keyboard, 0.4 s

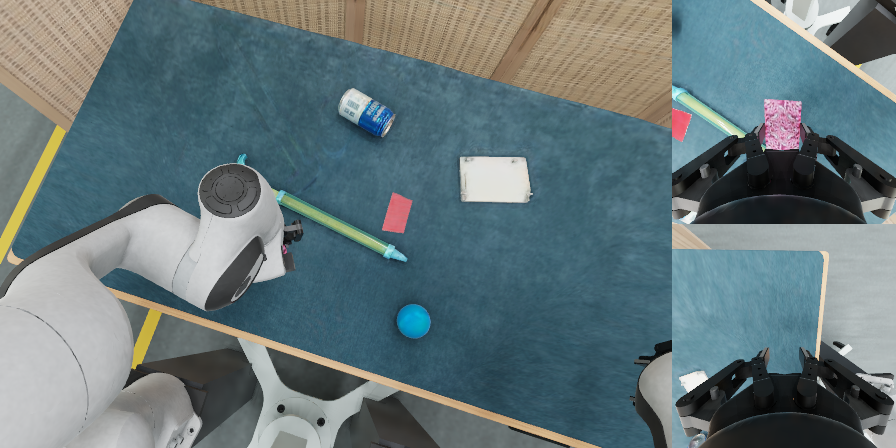R 472 703 -80, 0 100 -1, -29 -1 -96, 48. L -126 798 153, -2 100 0, -98 -2 -22, 54. Camera 905, 0 97 23, 100 0 0

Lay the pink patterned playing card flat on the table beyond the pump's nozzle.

L> f1 x1
